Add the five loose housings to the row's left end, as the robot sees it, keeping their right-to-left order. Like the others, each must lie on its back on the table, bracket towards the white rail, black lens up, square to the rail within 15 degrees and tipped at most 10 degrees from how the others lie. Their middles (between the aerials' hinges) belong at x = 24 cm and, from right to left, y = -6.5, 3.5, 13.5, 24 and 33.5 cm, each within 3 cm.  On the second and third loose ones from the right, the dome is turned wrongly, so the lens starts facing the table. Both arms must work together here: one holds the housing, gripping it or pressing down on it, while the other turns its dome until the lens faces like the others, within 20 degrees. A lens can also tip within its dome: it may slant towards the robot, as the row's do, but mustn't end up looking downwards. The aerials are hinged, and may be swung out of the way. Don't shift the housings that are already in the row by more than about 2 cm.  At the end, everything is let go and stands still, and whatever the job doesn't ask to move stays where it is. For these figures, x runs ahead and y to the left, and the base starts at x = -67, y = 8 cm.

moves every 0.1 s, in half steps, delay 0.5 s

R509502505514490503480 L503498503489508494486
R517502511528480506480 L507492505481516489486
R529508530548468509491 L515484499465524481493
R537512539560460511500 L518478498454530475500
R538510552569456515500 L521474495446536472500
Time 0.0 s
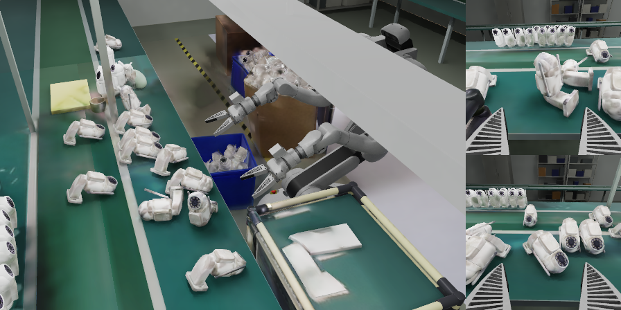C535 R477777700413540472468497595119e625757750 L518778598418545466462501592119e666757639 E500527

R539508557573452516500 L523468489441538470500
R534500557574450519500 L524464486439540469500
R531490554573450521500 L523460483441540470500
R533486548568446523500 L523454479440540472500
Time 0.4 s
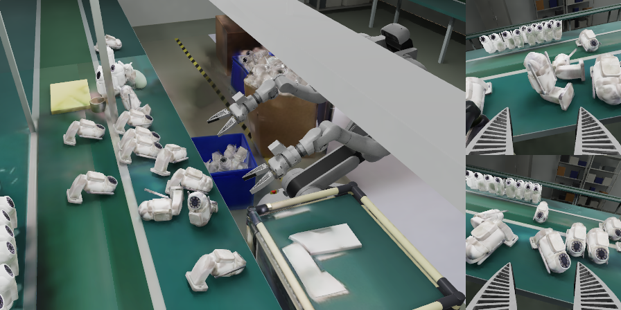C535 R483777701417543465452475584098e622758763 L520778602418548470477519595103e667753630 E500527

R531482548564442523500 L520450482441542474500
R535490543562436523500 L514446484442548477500
R537492539558434521500 L511444487446550478500
R541494539556432521500 L512446491447552476500
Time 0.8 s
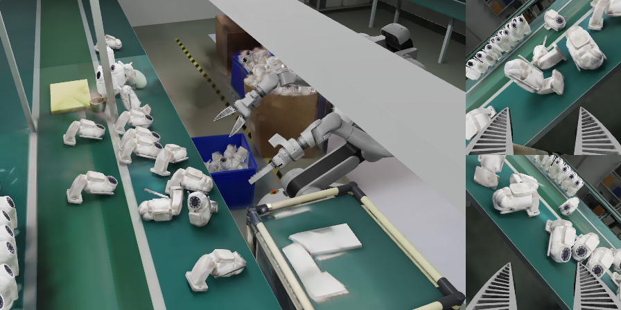C535 R494782711426554460433438541098e615750792 L525776607421556475513556582103e667737611 E500527

R543496539556432521500 L511448498447552476500
R543498539554432522500 L513448500449552477500
R544500537554430520500 L513454505449554477500
R546502536550428520500e497472509 L513458505451556478500
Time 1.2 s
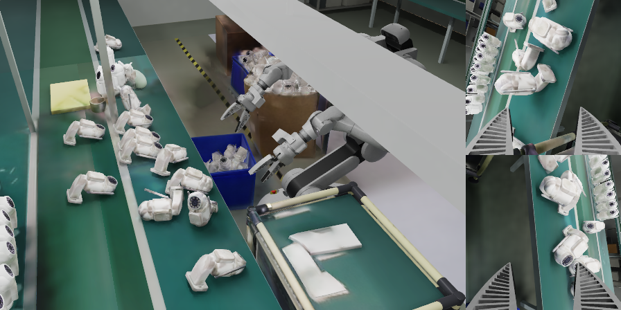C535 R501781721435562456439423481098e611733813 L531773607425563478549574545103e666715598 E500527

R546498532546426521500e494480504 L515462506453558478500
R556514533542422520500 L518464504454560479500
R554508533538420518500 L518466504456560480500
R550504538536422518500 L518468504456560480500
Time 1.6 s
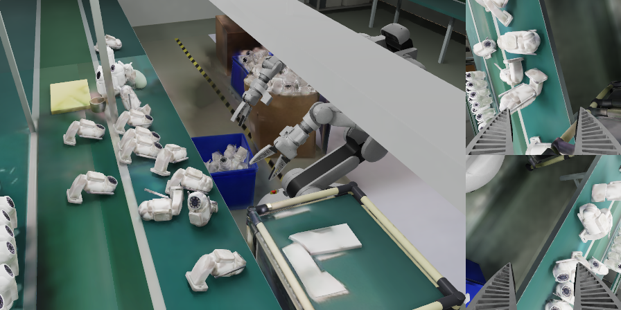C535 R508780729448571453472434430098e612720822 L535766607430569482571571495103e667699593 E500527

R550502533534422517500 L517468506456562480500
R547500528532426516500e483498487 L514470509460556481500
R547498524529432515500e491494495 L511472510466550483500
R545506517522446510500 L507478509474538488500e477456511
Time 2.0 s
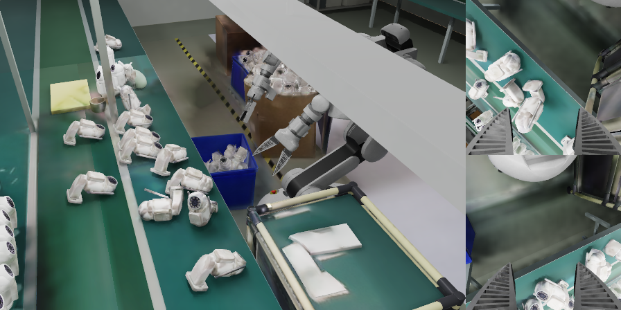C535 R514779734461579452525459412098e610715823 L539760609435575488568550445103e668689592 E500527

R537506516519458507500 L504482506480530491500e481462510
R516496510511480506500 L496476500488516498500
R502492501501494503500 L496488500496506500500
L498496499
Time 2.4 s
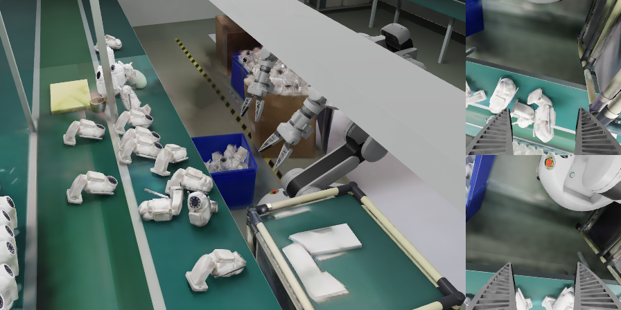C535 R521778739474586455572486432098e607712822 L542755609442581491543521412103e665681592 E500527

hold
hold
hold
hold
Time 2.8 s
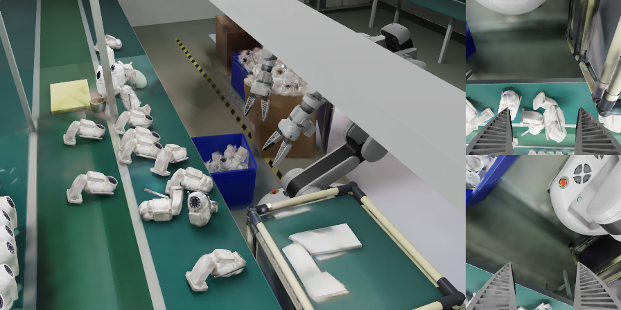C535 R526779740481589459586495450098e607710823 L543752610445583491529509405103e662676594 E500527

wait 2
B505500500
B510501500
B515501500
B519501500
B521501500
B522502500
B522502500
B523502499
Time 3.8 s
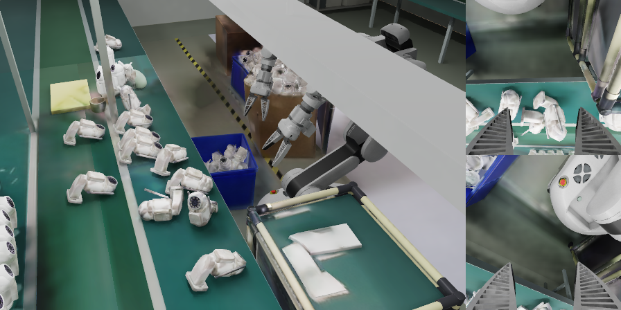C535 R526779740481589458587495450098e607710823 L542752609445583491528508404103e662676594 E500527

B523502500
B523502500
B523503500
B522503500
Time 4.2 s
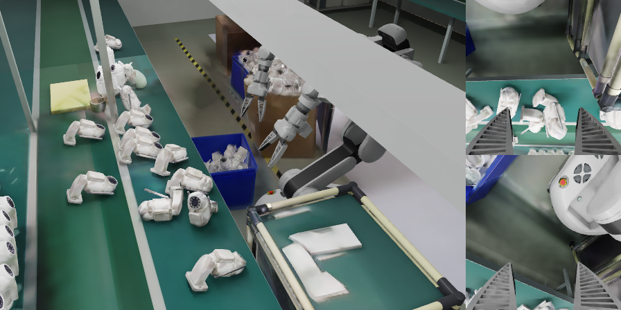C535 R521779739481589458587495450098e603710821 L538752608445583491528508404103e658676592 E500527

B522503500
B522503500
B522503500
B522503500
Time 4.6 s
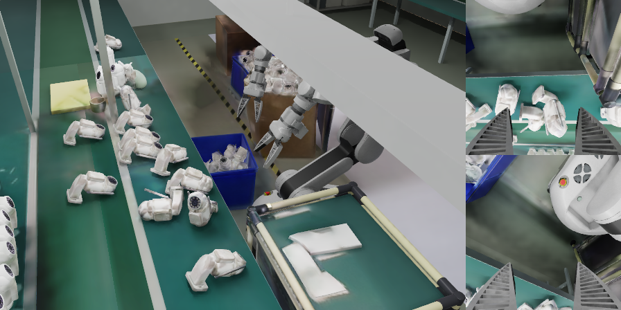C535 R517779737481589458587495450098e598710820 L533752606445583491528508404103e653676590 E500527

B523503500
B523503500
B523503500
B523503500
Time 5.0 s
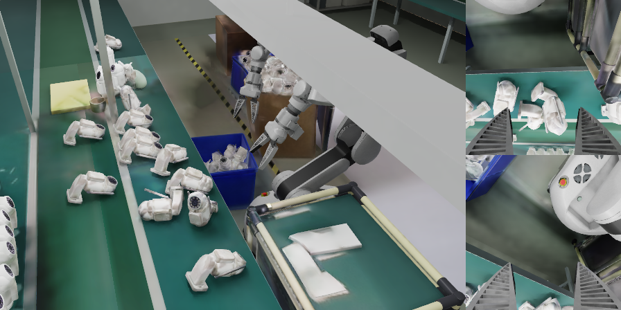C535 R512779735481589458587495450098e593710818 L529752604445583491528508404103e648676588 E500527

B522503500
B522503500
B522502500
B522502500
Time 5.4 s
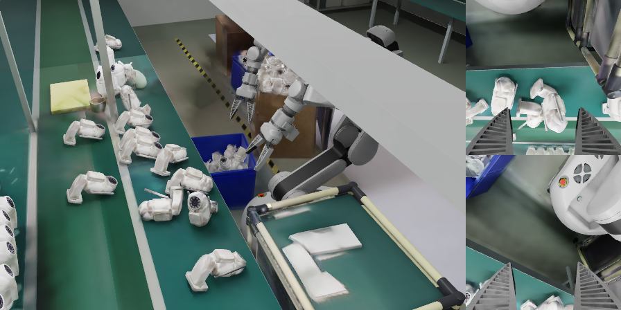C535 R507779733481589458587495450098e589710816 L524752602445583491528508404103e643676586 E500527

B523502500
B523503500
B523503500
B523503500
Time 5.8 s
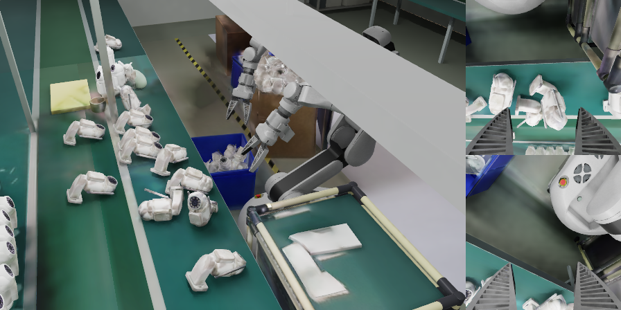C535 R502779731481589458587495450098e584710814 L519752600445583491528508404103e639676584 E500527

B522503500
B522503500
B522503500
B522503500
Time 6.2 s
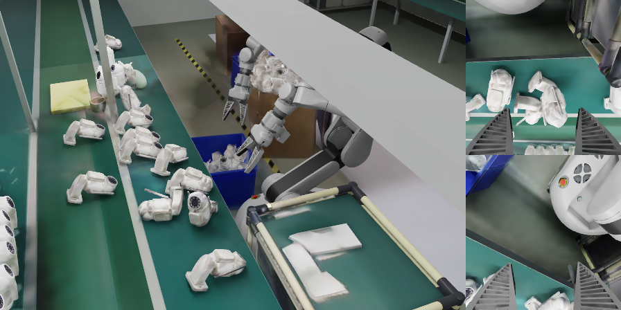C535 R498779729481589458587495450098e579710812 L515752598445583491528508404103e634676583 E500527

B523503500
B523503500
B523503500
B523503500
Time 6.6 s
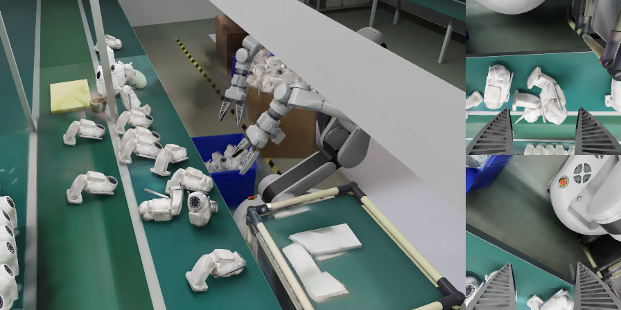C535 R493779727481589458587495450098e574710810 L510752596445583491528508404103e629676581 E500527

B522503500
B522502500
B522502500
B522502500
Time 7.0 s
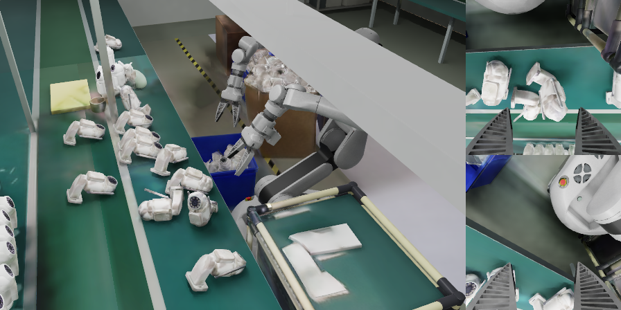C535 R488779725481589458587495450098e570710808 L505752594445583491528508404103e625676579 E500527

B523503500
B523503500
B523503500
B523503500
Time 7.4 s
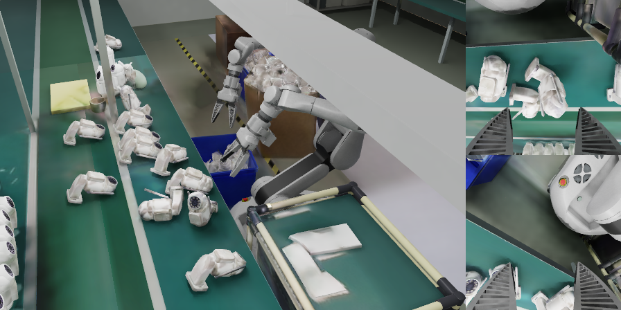C535 R484779723481589458587495450098e565710806 L500752592445583491528508404103e620676576 E500527

B522503500
B522503500
B522503500
B522503500
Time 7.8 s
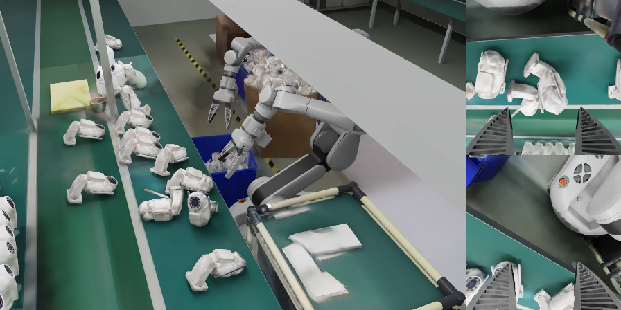C535 R479779721481589458587495450098e560710804 L496752590445583491528508404103e615676575 E500527

B523503500
B523503500
B523503500
B523503500
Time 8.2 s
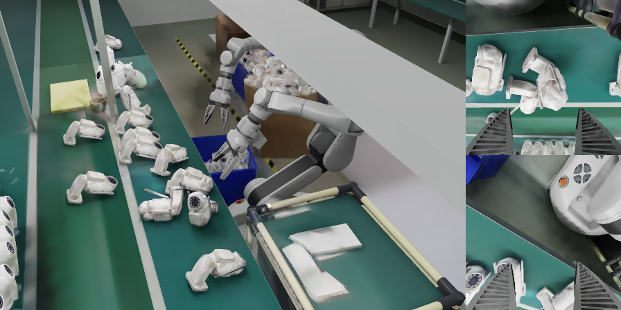C535 R474779719481589458587495450098e556710802 L491752588445583491528508404103e610676573 E500527

B522502500
B522502500
B522502500
B522503500
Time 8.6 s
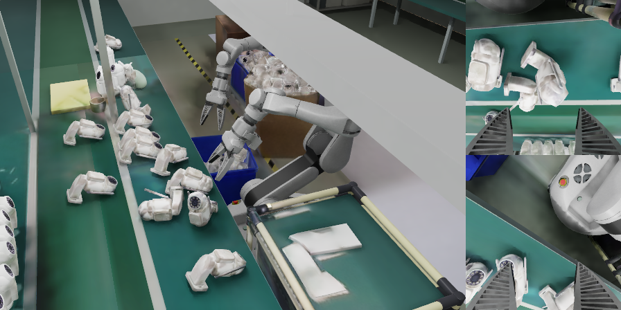C535 R469779717481589458587495450098e551710800 L486752586445583491528508404103e606676571 E500527

B523503500
B523503500
B523503500
B523503500
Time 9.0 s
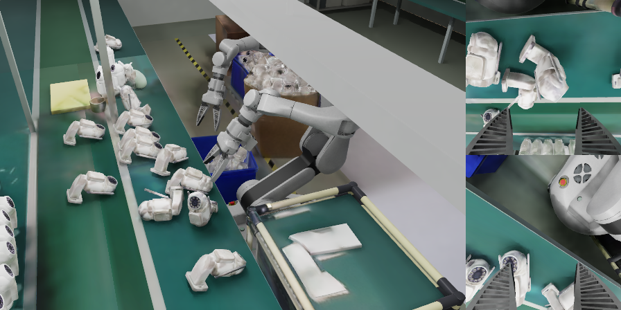C535 R465779715481589458587495450098e546710798 L482752584445583491528508404103e601676569 E500527

B522503500
B522503500
B522503500
B522503500
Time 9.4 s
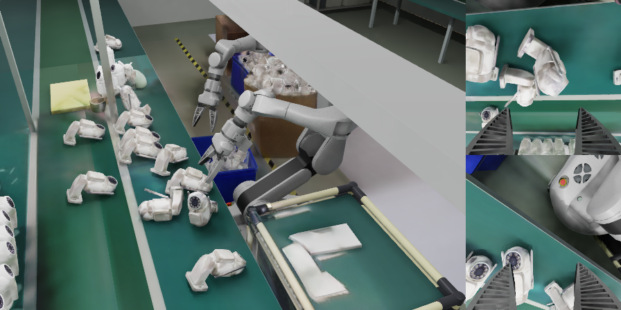C535 R460779713481589458587495450098e542710796 L477752582445583491528508404103e596676567 E500527

B523503500
B523503500
B523503500
B523502500
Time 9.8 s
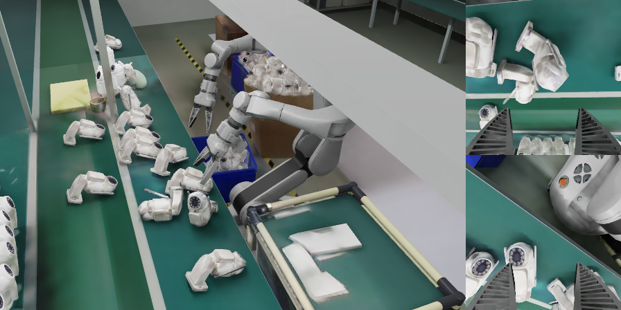C535 R455779711481589458587495450098e537710794 L472752580445583491528508404103e591676565 E500527

B522502500
B522502500
B522503500
B522503500
